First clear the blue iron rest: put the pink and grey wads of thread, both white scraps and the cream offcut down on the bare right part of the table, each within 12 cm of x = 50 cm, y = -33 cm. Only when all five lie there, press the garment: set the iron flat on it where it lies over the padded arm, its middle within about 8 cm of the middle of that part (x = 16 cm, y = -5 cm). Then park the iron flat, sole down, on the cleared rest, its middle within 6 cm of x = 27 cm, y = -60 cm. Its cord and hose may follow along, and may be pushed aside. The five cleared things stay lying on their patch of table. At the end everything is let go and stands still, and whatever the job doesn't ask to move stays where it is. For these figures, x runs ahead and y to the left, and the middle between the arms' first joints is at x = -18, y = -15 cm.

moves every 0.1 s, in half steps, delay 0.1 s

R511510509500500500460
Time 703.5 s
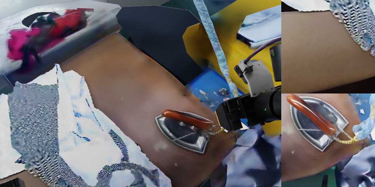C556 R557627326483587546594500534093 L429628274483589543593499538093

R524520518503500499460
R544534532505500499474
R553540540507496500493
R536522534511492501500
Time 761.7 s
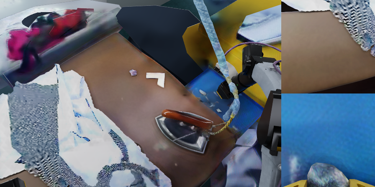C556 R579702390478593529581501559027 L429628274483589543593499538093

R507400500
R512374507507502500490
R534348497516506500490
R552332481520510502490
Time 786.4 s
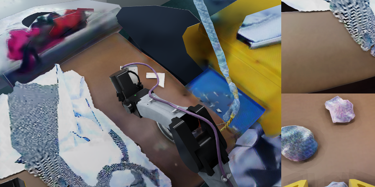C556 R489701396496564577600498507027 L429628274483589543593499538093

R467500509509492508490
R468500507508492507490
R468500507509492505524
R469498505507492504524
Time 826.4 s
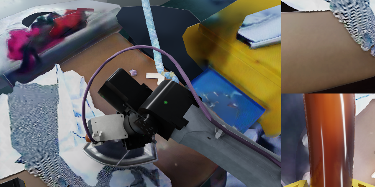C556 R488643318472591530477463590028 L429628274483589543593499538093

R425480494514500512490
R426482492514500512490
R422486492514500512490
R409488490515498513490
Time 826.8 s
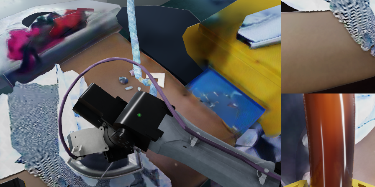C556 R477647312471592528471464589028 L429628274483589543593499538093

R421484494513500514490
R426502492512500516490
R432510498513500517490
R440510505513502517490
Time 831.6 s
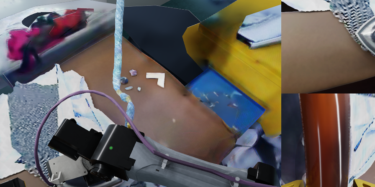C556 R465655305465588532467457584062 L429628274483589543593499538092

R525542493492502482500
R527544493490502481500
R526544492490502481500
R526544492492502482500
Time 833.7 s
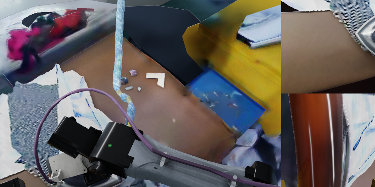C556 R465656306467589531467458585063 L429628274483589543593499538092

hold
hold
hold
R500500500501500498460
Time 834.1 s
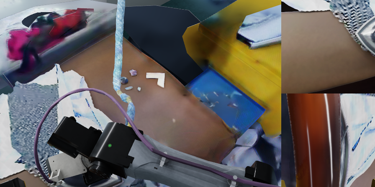C556 R465656306466589531467458585063 L429628274483589543593499538092

R500500500501500498460
R500500500501500498460
R496492511505502503472
R497492510505502503473
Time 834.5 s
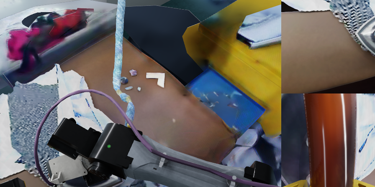C556 R466657304467590528465461585028 L429628274483589543593499538092

R497492510505502503473
R483460518512502516490
R472426525518504529490
R464404530521504535490
R457382535525504544490
R458382534525504544490
R458384534526504543490
R461384533525504542490
R462384531524504539490
R468390528521504532490
R473396526518504529490
R483394525516504525490
R492394523515504522490
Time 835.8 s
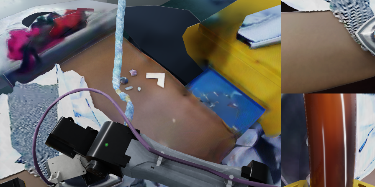C556 R465657304469591528465462586028 L429628274483589543593499538092

R509378528513508521490
R527364534514512520490
R553358544515518522490
R547362538517516526490
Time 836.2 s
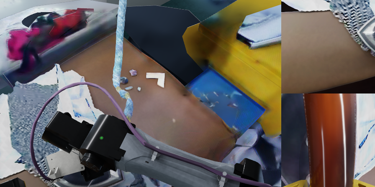C556 R467656306474593526465466587028 L429628274483589543593499538092

R555360541520518530490
R548360529522514531490
R544360528523514529490
R542360527525514528490
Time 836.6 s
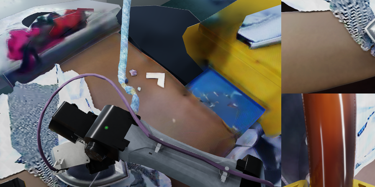C556 R469655309475594524468468589028 L429628274483589543593499538092

R543360525525514528490
R543362525525514528490
R542360524525512528490
R538362522525512528490
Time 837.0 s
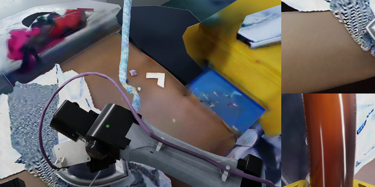C556 R471655310476594525470469590028 L429628274483589543593499538092

R552358525525514528490
R532364509522506531490
R537382507516506532490
R545406510513508530490
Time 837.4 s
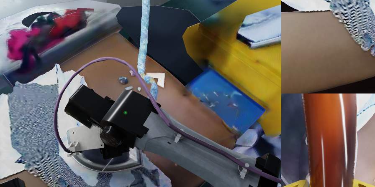C556 R480648317481592533479463590028 L429628274483589543593499538092

R550430513510510527490
R561452519509514521490
R560466525507516520490
R556474527508516518490
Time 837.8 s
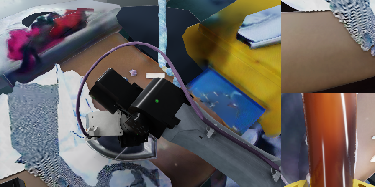C556 R492642322482591537490461591028 L429628274483589543593499538092

R528472516510508519490
R524468518511508520490
R527466522514508524490
R532466525513510526490
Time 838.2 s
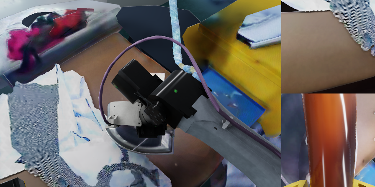C556 R503643327489592538499462592028 L429628274483589543593499538092

R542470535514514524490
R542472543516516525490
R531474538517512523490
R527480541517510523490
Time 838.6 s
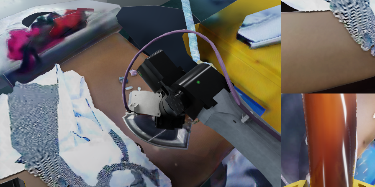C556 R516644333494592539512462592028 L429628274483589543593499538092

R525480544518510522490
R520480546519508523490
R522482550520510521490
R524484551520510521490
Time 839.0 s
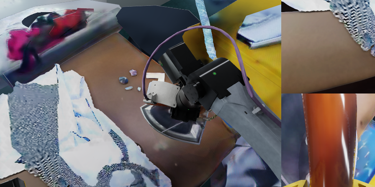C556 R527646339499592539524462589028 L429628274483589543593499538092

R520484550520508521490
R524488555521508519490
R524492560521510519490
R522498563522510517490
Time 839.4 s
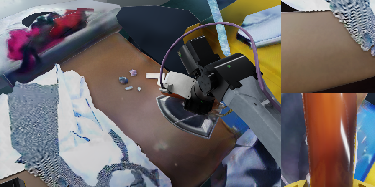C556 R540648346505592540538461584028 L429628274483589543593499538092

R521504567521510516490
R520512574522510515490
R522520579520510514490
R502522570518504513490
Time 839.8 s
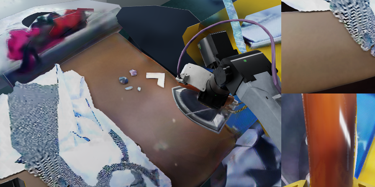C556 R550649351508591541547460578028 L429628274483589543593499538092

R500530576516506512490
R505536581516508512490
R514540589516512512490
R505528579519508511490
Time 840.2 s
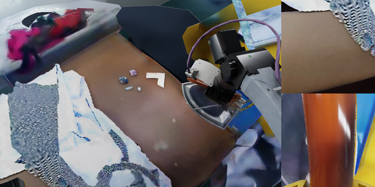C556 R558655358513591539555460574028 L429628274483589543593499538092

R508526583521510512490
R510522584524510511490
R516526592524514511490
R508518583525510509490
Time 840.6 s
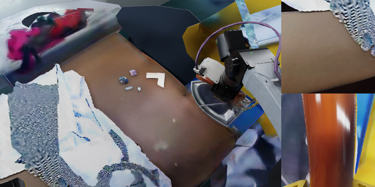C556 R565660363517591537561461569028 L429628274483589543593499538092

R509522586525510509490
R510520587526510508490
R514524593527512509490
R506512586528508507490
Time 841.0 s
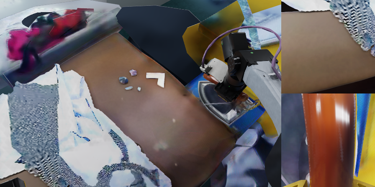C556 R572669368520592534567462564028 L429628274483589543593499538092

R501522579528506507490
R497528574529502505490
R487520566529500505490
R483530557527498506490
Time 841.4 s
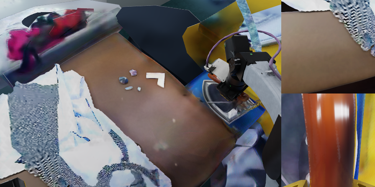C556 R576676375522591536571460558028 L429628274483589543593499538092

R481542545520496505490
R480546535518494505490
R479546532516494504490
R480536535518494505490
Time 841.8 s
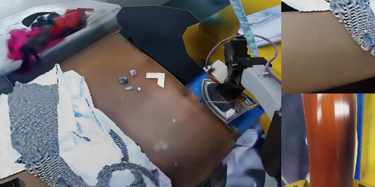C556 R577682375522591536572460557028 L429628274483589543593499538092

R478526538520494505490
R479522541520494505490
R476528537520494505490
R477528533516494504490
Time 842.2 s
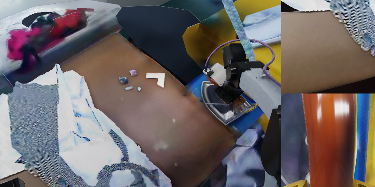C556 R577684377522590538572459556028 L429628274483589543593499538092

R477532528513494505490
R477538524511494504490
R477538524511494504490
R476542518509492505490
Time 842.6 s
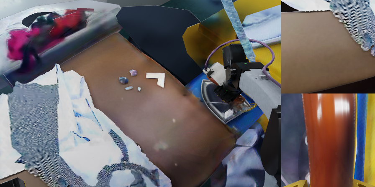C556 R577684378522589540572458555028 L429628274483589543593499538092

R477546512504492505490
R474550508501492505490
R474550508501492505490
R476550509501492505490
R476550509501492505490
R476550509501492505490
R474550508501492505490
R476550509501492505490
R476550509501492505490
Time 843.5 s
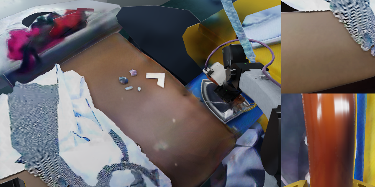C556 R577684378523588541572457554028 L429628274483589543593499538092

R476546505500492504490
R476546502499492506490
R478542499496494507490
R479540493493494508490
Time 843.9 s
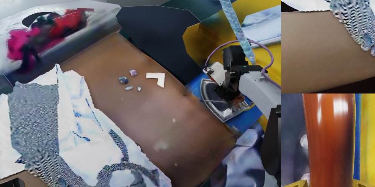C556 R578685380523587544571454553028 L429628274483589543593499538092

R479540488489494507490
R480540486489494507490
R479540484487494506490
R481540485487496506490
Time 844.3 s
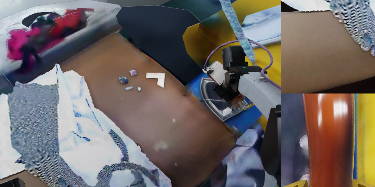C556 R578685381524586546571453552028 L429628274483589543593499538092

R491538479486496504490
R500536472486498501490
R499530478487498502540
R497524485490498501540
R496514491493498500535
R497510485490500501505
R495502469486500501500
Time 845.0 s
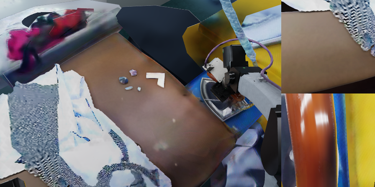C556 R578683385523582552571449548068 L429628274483589543593499538092

R493492457481500501500
R488474445481500501500
R482454435481500501500
R470424416481500501500
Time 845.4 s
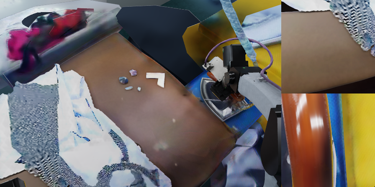C556 R577682385523581553571448548069 L429628274483589543593499538092

R461402399483502502500
R453400388486506504500
R449410379486508504500
R451438375485510503500
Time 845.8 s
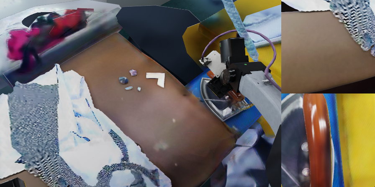C556 R570666379522579558572447545069 L429628274483589543593499538092

R456468371480512502500
R473502381474512501500
R483514389473512499500
R488516396476514498500
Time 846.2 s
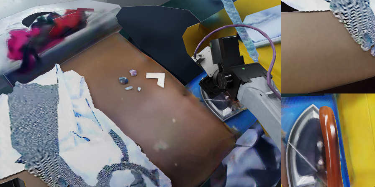C556 R560655371520576562575447540069 L429628274483589543593499538092

R487514398477512496500
R494510409477510496500
R502512416477508496500
R507516419478508494500
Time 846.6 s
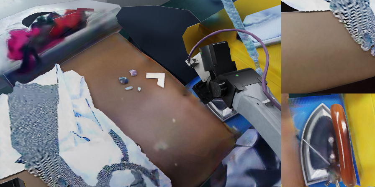C556 R555654365520575563577449537069 L429628274483589543593499538092

R507518419476508493500
R506518421476506493500
R507516423476506493500
R510518423476506493500
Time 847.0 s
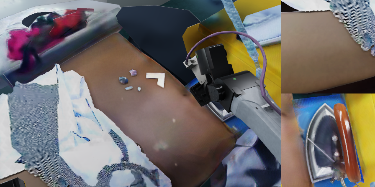C556 R552653363520575563579449535069 L429628274483589543593499538092

R510518423477506492500
R512520426475506491500
R518520432475504491500
R523522435475504491500
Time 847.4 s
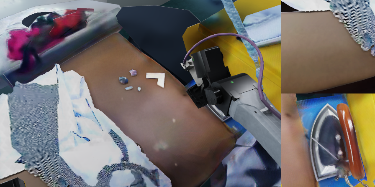C556 R550653361520574564580450533069 L429628274483589543593499538092

R524522438474504490500
R524520438474502490500
R524520438475502491500
R521520443475502491500
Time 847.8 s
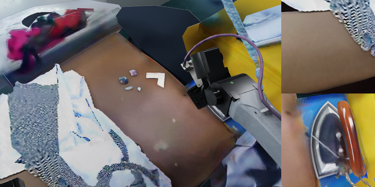C556 R551653360521575563580450533069 L429628274483589543593499538092

R518522448477500492500
R514524460478500490500
R512526467480500491500
R510520474483500493500
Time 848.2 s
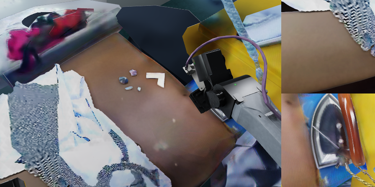C556 R552653356522577560579450535069 L429628274483589543593499538092

R508516482489500496500
R504510489492500498500
R503506495
R501504498
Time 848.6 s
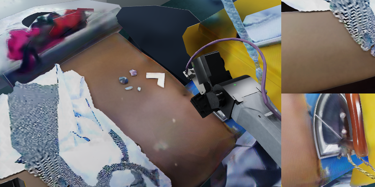C556 R553655353524580556578450537069 L429628274483589543593499538092

hold
hold
hold
hold
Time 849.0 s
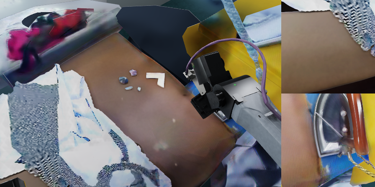C556 R553655352524580555578450538069 L429628274483589543593499538092

hold
hold
hold
hold
